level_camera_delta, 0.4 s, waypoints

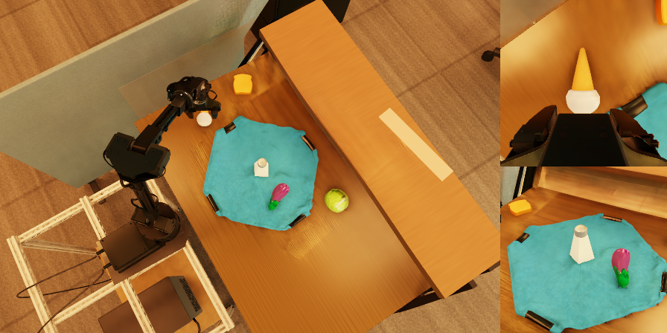R -128 922 415, -2 100 -1, 100 2 1, 55. Camera 986, 0 96 28, 100 0 0

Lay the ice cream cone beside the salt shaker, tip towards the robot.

R498504503500499499501
